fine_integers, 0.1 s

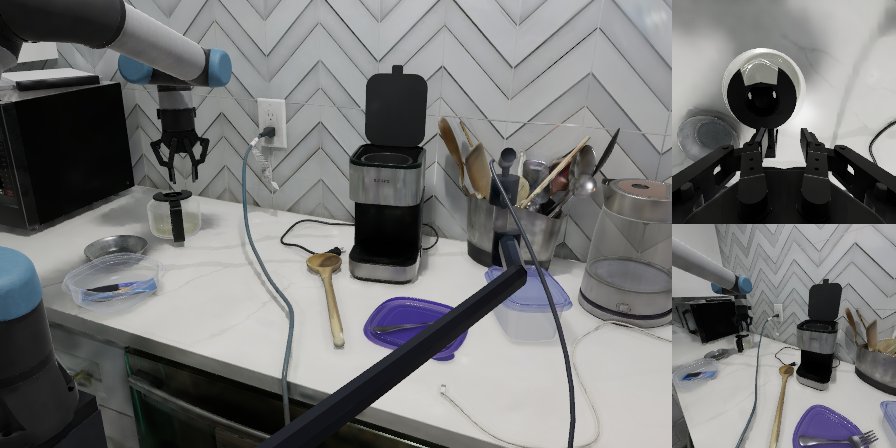R 635 215 152, -12 -10 -99, 67 -75 -1, 37. Camera -380 -649 544, 84 39 -37, 42 -91 0
63483,21478,15200,28821,10981,-2256,3720

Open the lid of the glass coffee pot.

65758,23198,14404,27391,10529,-5875,3637
